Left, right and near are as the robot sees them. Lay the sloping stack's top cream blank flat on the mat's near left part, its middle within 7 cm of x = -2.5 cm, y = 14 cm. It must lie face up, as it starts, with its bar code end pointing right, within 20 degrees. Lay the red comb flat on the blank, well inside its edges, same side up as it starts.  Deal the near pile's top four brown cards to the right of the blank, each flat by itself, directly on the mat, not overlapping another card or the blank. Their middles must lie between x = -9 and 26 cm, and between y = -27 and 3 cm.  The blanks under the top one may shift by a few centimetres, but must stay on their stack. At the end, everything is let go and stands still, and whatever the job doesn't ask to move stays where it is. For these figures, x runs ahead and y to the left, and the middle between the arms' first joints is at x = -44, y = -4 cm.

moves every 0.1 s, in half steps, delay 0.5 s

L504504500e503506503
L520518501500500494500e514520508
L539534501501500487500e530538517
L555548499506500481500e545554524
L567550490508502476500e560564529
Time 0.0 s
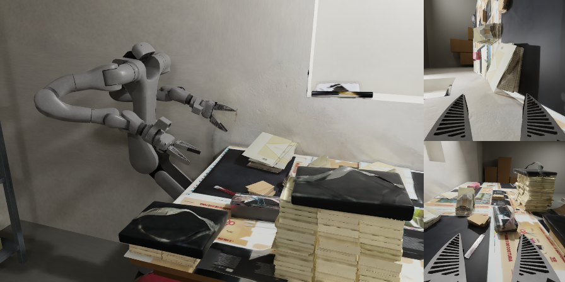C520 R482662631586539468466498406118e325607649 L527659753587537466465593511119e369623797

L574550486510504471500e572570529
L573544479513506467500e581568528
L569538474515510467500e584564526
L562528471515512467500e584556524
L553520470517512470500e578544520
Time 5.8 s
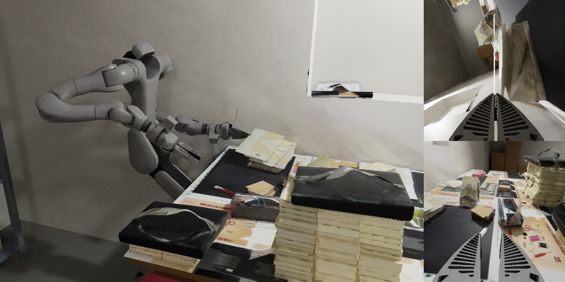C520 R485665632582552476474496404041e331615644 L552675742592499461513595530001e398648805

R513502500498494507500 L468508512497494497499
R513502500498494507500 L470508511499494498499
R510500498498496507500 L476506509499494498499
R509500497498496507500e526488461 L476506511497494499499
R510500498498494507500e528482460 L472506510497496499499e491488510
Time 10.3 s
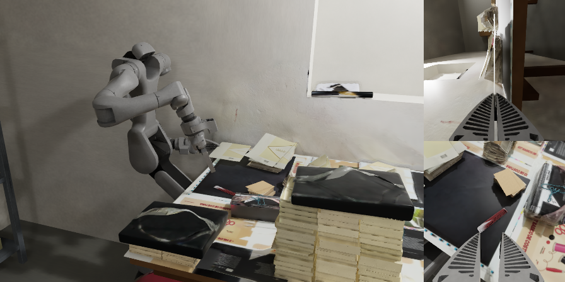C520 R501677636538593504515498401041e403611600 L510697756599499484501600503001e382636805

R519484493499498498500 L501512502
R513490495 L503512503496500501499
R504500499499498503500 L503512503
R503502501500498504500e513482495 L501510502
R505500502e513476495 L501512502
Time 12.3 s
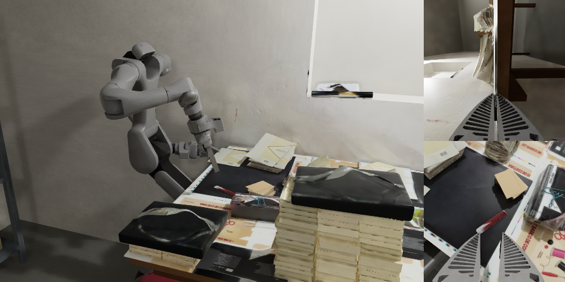C520 R505677636532595505519499402041e411604598 L510705756599501483499600499001e385639805

L500500500500500500517
L500500500500500500513
hold
hold
hold
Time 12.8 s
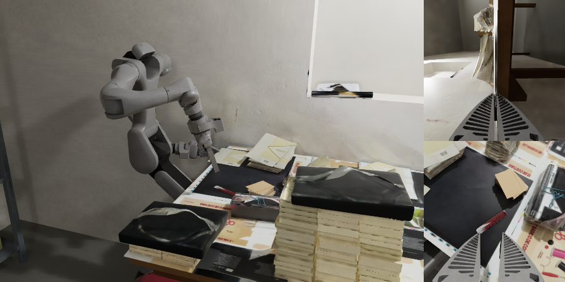C520 R505677636532595505519499402041e411604598 L510705756599501483499600499001e385639805

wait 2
L497500499
L490500502
L482500502
L472500504
L467500504
L475502503
L477484502
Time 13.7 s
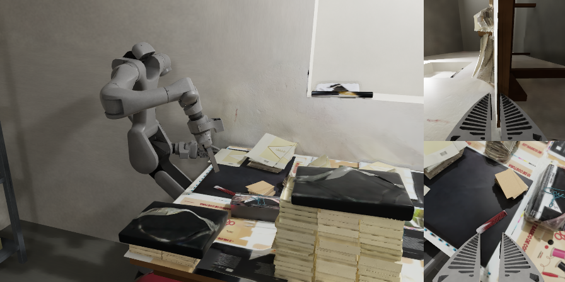C520 R505677636532595505519499402041e411604598 L510705756599501483499600499016e385639805

L473466502
L479474501
L490494502
L496502500
hold
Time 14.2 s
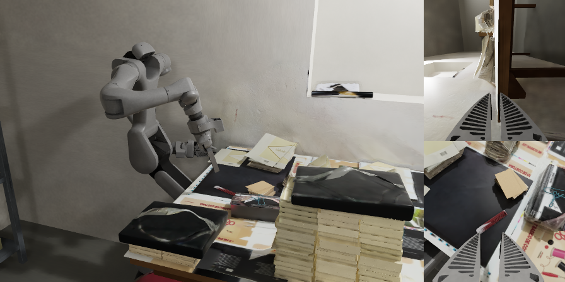C520 R505677636532595505519499402041e411604598 L505704757599501483499600499016e383636805

hold
hold
hold
hold
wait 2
R503500508503500501500e503500501
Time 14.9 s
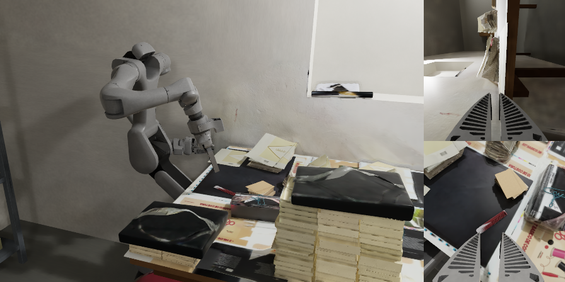C520 R505677636532595505519499402041e411604598 L502700758599501484499600499016e380633806

R512500526508502499500e509500501
R526498552515506499500e518500502
R535500572519512499500e529500504
R549494586522516501500e540496504
R553496591522522502500e547492506
R555494586520526503500e550484507
R552500577519528506500e551478507
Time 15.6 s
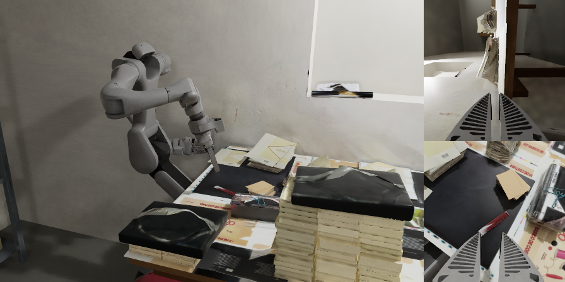C520 R506677639531595508518502402041e413604598 L502700757599501483499600499016e380633806

R547506557514532508500e552470508
R540514534506536511500e552462508
R534520506499540513500e552454508
R526526478492542514500e548450510
R517528449486542514500e540446509
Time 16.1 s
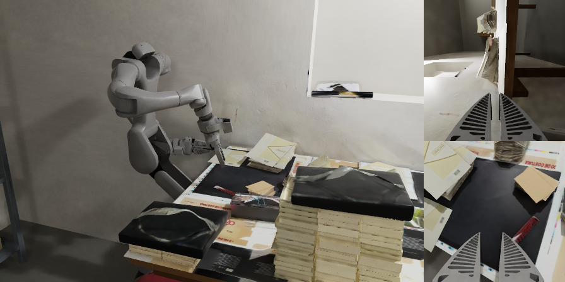C520 R514680660529594520499521402041e422602600 L502700757599501483499600499016e380633806

R509526426483542511500e533444509
R505518411479540508500e526444507
R499510404477536506500e522448507
R497502412479532506500e518456508
R498498430484524504500e513466506
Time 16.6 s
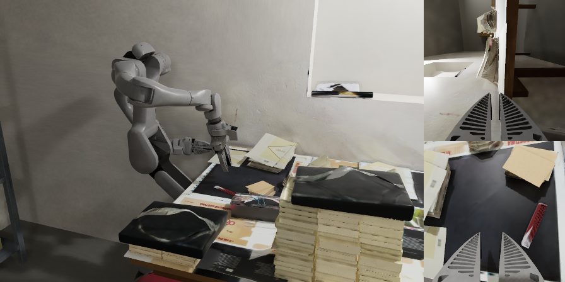C520 R519690662522597512463520409041e433593601 L502700757599501483499600499016e380633806

R499496458490514502500e506478504
R500496483496504500500e503490501
hold
hold
hold
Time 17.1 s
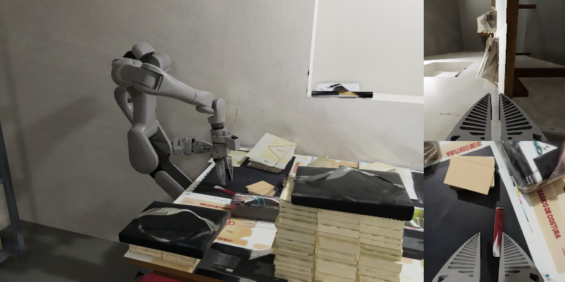C520 R517696640514598490435501424041e438582603 L502700757599501483499600499016e380633806

hold
R498518501e505508502
R500552500e511524507
R497566499e514532508
R492544503e508522505
R492518503
R496506501
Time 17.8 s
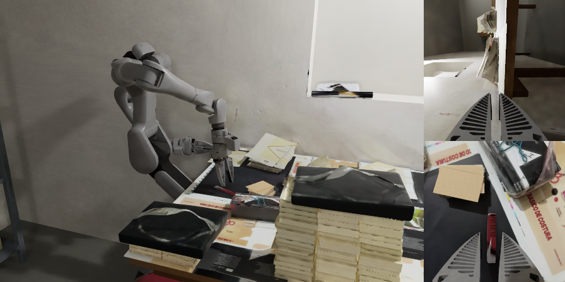C520 R517695636514598486432499427041e438580603 L502700757599501483499600499016e380633806

R496504501
R496504501
R496504501
R498504501
hold
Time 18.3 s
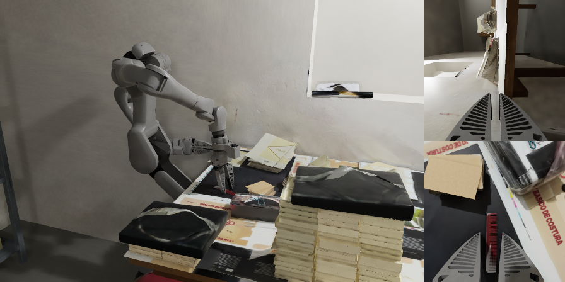C520 R517703636514598486432499427041e440583604 L502700757599501483499600499016e380633806

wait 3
R500500500500500500474
R501500502500500500474
R501500502500500500486
R500500500500500500495
R500498500500500500495
R500498500500500500495
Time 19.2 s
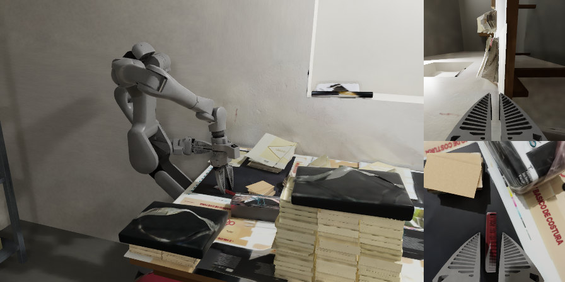C520 R517704636514598486432499427035e440584604 L502700757599501483499600499016e380633806

R496488501500500500505
R491478503
R490468502
R490466502e493466498
R490470502e496462500
R503476501
R504486500
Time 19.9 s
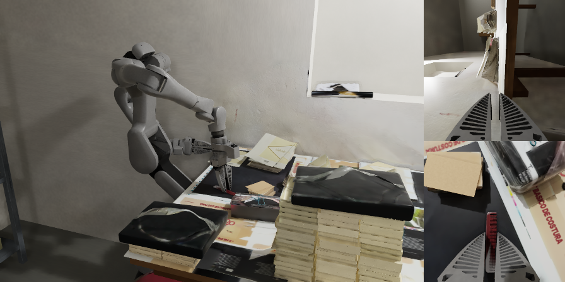C520 R516703636514598486432499426021e440583604 L502700757599501483499600499016e380633806

R500496500
hold
hold
hold
R509496518500492500500e511498507
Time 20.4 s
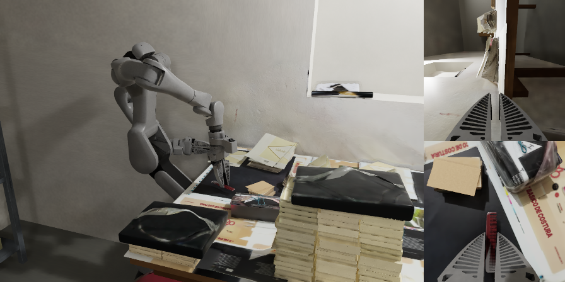C520 R514698637514598486432499427021e438578603 L502700757599501483499600499016e380633806

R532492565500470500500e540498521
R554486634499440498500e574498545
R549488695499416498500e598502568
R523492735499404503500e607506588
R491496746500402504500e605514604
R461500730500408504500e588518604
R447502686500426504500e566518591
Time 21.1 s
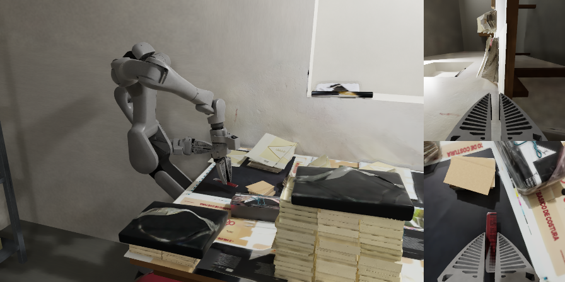C520 R519696645516598488442499418021e443577607 L502700757599501483499600499016e380633806

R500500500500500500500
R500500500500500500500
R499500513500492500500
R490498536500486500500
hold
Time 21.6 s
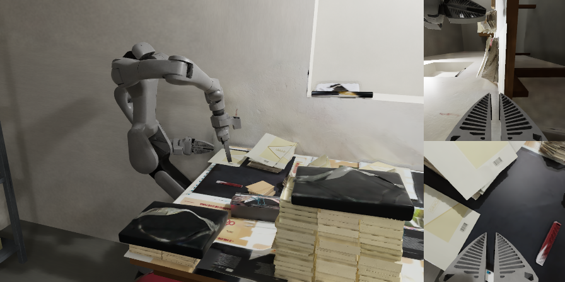C520 R522692699520598502515499401015e465578626 L502700757599501483499600499016e380633806

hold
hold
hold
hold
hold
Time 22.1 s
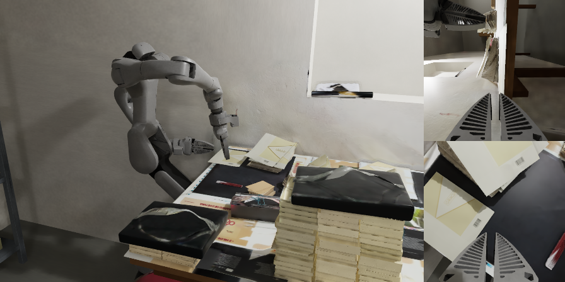C520 R520692703520598504520500402015e467579629 L502700757599501483499600499016e380633806

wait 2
R500500487500504500528
R502500476500510500528
R503500467500512500517e492466490
R499502464501514502500e493456494
R509492467499512498500
R509494467499512498500
R502500471500510500500
R502500470500510500500e494472496
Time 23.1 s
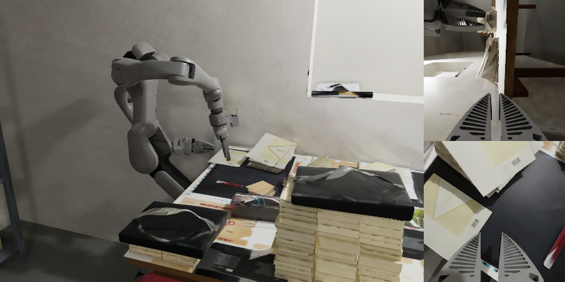C520 R520693700520598503517499402040e466579628 L502700757599501483499600499016e380633806

R503500467500512500500e493468498
R509494467500512500500
R507496467500512500500
R504500464500512500500
R504500464500514500500
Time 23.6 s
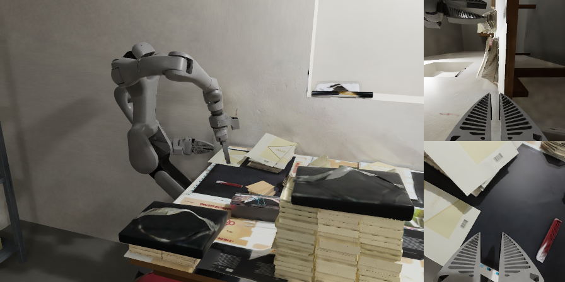C520 R520693694520598501508500400041e464574625 L502700757599501483499600499016e380633806

R502500470498510501500e492484495
R502498470498510501500e492482496
R504496471500510500500
R505498466500512500500
R504500464500514500500
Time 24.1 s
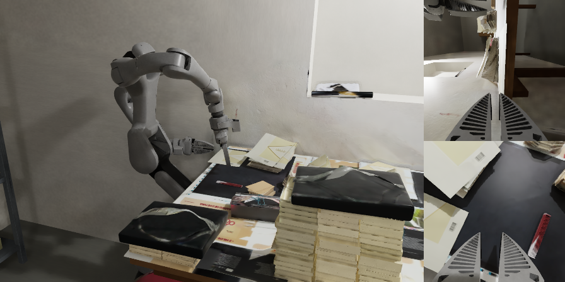C520 R521693687520598500499500400041e462570623 L502700757599501483499600499016e380633806

R504500464500514500500
R501500463500514500500
R502500470500510500500
R502500470500510500500
R503500467500512500500
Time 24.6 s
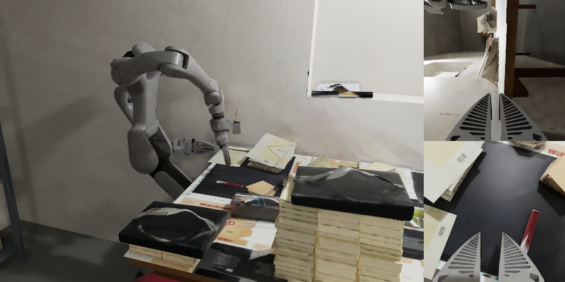C520 R521693680519598497491499400041e460569621 L502700757599501483499600499016e380633806

R503498463500514500500
R501498463500514500500
R502500465498512501500
R503500467498512501500
R503500469500510500500
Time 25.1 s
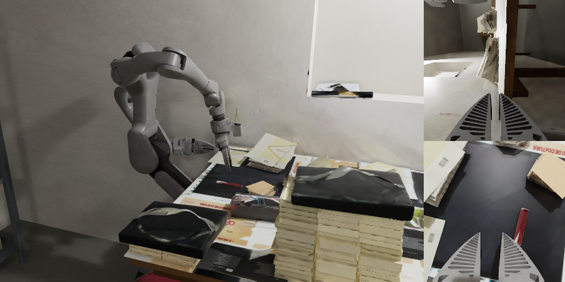C520 R522694673519598496483499402041e457569618 L502700757599501483499600499016e380633806

R502498478500508500500
R501498480500506500500
R502498478500508500500
R504500475500508500500
R502498478500508500500
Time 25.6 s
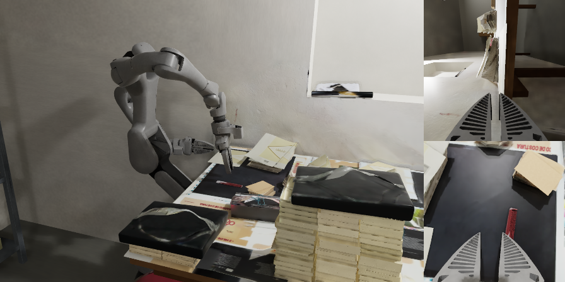C520 R522694666518598494474499403041e455569616 L502700757599501483499600499016e380633806

R501498478500508500500
R501498480500508500500
R501500480500506500500
R502500482498506501500
R502500482
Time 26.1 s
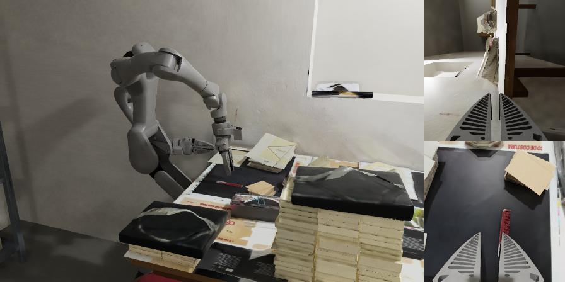C520 R522694662518598493469499405041e454570614 L502700757599501483499600499016e380633806

R501498485500506500500
R500500483
R500500483500506500500
R501500485
R501498485500506500500
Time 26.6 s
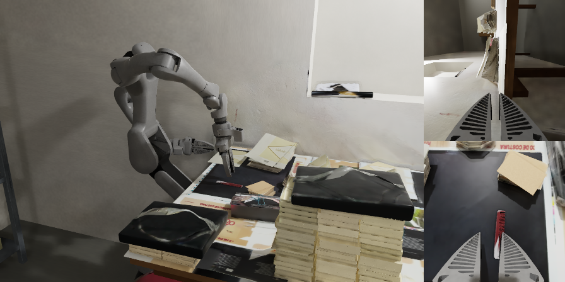C520 R522694659518598492466499406041e452570613 L502700757599501483499600499016e380633806

R502498482500506500500
R502498482500506500500
R501500485
R500500489
R499498492
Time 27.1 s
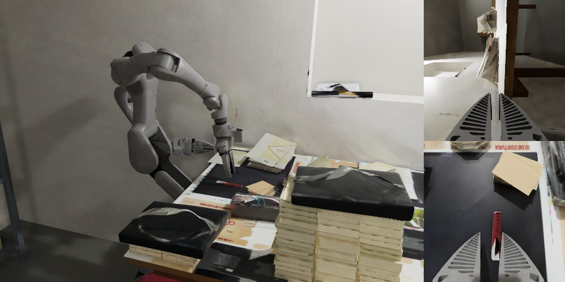C520 R522694657517598492463499407041e452570613 L502700757599501483499600499016e380633806

R500498494
R498498494
R498500494
hold
hold
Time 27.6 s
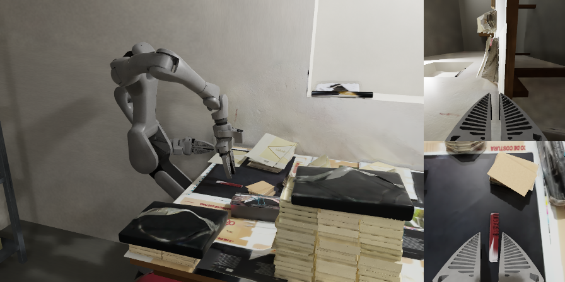C520 R523694655517598492461499408041e451570612 L502700757599501483499600499016e380633806

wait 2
R501520497e504510500
R500556494500502500500e510532503
R496572495e511540502
R491548499e507526502
R494518502
R499504503
